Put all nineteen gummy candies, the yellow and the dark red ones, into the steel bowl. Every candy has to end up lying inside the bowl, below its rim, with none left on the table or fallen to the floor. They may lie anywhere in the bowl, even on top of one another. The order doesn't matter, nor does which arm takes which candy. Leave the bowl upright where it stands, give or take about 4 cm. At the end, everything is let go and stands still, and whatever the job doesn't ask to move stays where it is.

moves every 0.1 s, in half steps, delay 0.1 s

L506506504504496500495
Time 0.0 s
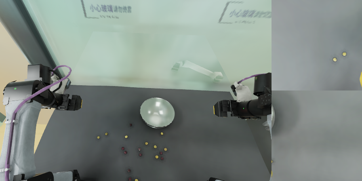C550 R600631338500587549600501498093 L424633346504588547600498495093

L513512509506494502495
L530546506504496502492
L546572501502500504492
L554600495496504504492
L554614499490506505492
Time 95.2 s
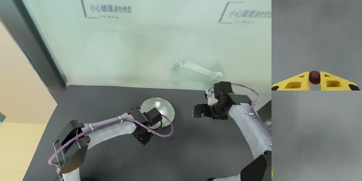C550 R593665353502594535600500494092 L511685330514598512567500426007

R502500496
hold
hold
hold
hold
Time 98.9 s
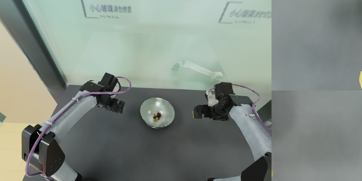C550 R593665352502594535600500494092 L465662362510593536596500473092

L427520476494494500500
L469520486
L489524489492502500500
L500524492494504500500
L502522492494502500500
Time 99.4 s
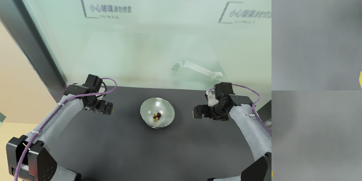C550 R593665352502594535600500494092 L453662359507593536598501478092

L502522492494502500500
L502522492494502500500
L502518494
L502512498
L502506502
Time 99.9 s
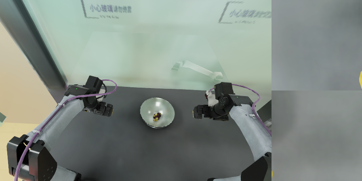C550 R593665352502594535600500494092 L453664358507594533597501478092

L502502504
L502502504
L500500504
L500502504
L500500506
L500500504
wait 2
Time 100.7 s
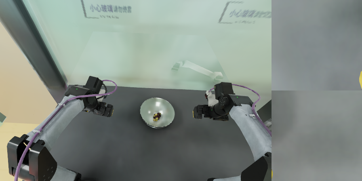C550 R593665352502594535600500494092 L453665358507594533597501477092

hold
hold
hold
hold
hold
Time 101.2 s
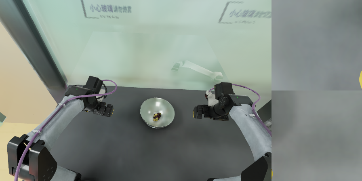C550 R593665352502594535600500494092 L453664358507594533597501477092

hold
hold
hold
hold
hold
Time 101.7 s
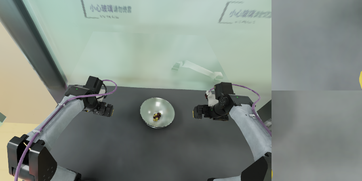C550 R593665352502594535600500494092 L453664358507594533597501477092

hold
hold
hold
hold
hold
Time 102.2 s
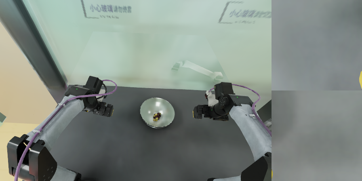C550 R593665352502594535600500494092 L453664358507594533597501477092

done
